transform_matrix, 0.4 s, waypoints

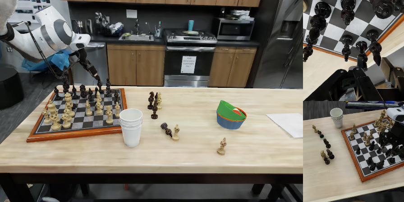R 722 -22 126, 38 -30 -88, 64 77 1, 36. Camera -66 -458 481, 85 16 -49, 20 -98 3
matrix: -0.672 0.636 0.378 0.722 0.562 0.771 -0.298 -0.022 -0.482 0.012 -0.876 0.126; gripper: 0.036

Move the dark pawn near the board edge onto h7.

matrix: -0.480 0.876 0.045 0.679 0.872 0.482 -0.082 -0.120 -0.093 0.000 -0.996 0.124
